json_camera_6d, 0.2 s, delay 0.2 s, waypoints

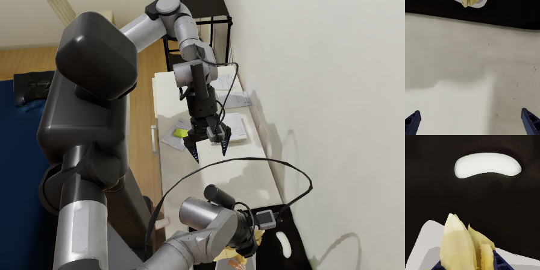R 155 312 792, 55 41 73, 20 78 -59, 33. L 28 72 862, 17 91 37, -95 25 -19, 87. Camera 879, 0 -60 -80
{"right": {"position": [0.155, 0.312, 0.792], "rotation": [0.809, -0.475, -0.345, 0.203, 0.778, -0.594], "gripper": 0.033}, "left": {"position": [0.028, 0.072, 0.862], "rotation": [0.270, 0.317, -0.909, -0.948, 0.254, -0.192], "gripper": 0.087}}

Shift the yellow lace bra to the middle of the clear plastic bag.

{"right": {"position": [0.154, 0.314, 0.793], "rotation": [0.807, -0.479, -0.346, 0.207, 0.778, -0.593], "gripper": 0.039}, "left": {"position": [0.028, 0.072, 0.862], "rotation": [0.260, 0.314, -0.913, -0.952, 0.244, -0.187], "gripper": 0.088}}
